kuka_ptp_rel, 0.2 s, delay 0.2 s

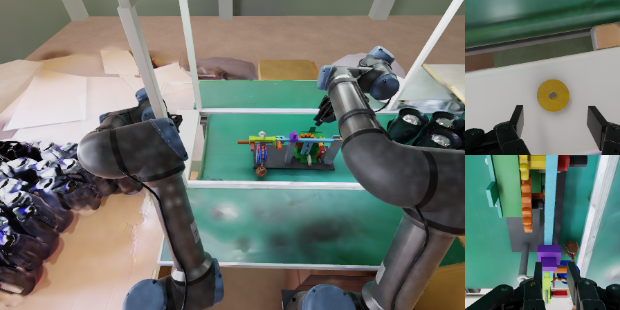R joints -97 -115 -70 -88 115 81, 650 -328 275, 0 43 -90, -100 -1 0, 26. L joints -68 -127 -79 -73 77 122, 691 308 64, -6 -26 -96, -99 17 1, 64. Camera -85 -1 914, 65 2 -76, 3 -100 -1

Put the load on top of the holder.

R: GRIP(25.5)
L: PTP_REL {A1 -0.05, A2 -0.55, A3 -0.29, A4 0.69, A5 -0.19, A6 0.00}
L: GRIP(63.7)
